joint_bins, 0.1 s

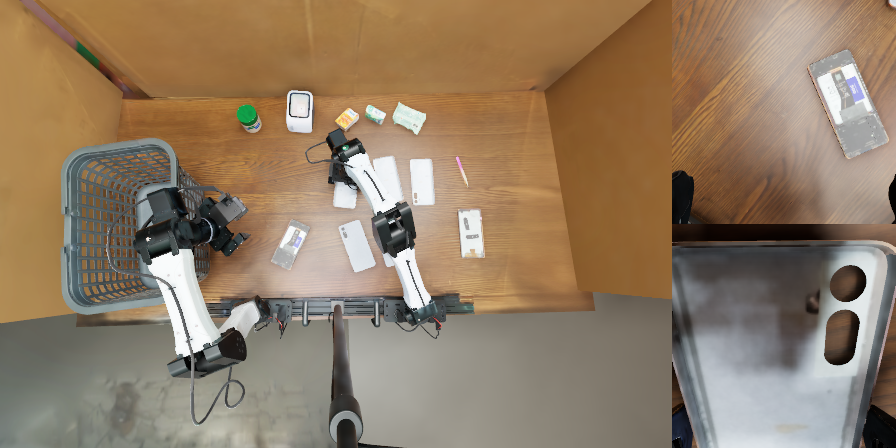R joints 26 148 130 -75 0 33, 442 -33 22, -2 -1 -100, -12 -99 1, 81. L joints 22 78 81 -83 25 66, 257 274 253, 30 -33 -90, -76 -66 -1, 95. Camera 141 1 1019, 15 0 -99, 0 -100 0

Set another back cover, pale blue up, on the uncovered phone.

129 120 122 130 130 126 206 126 126 125 129 131 117 255
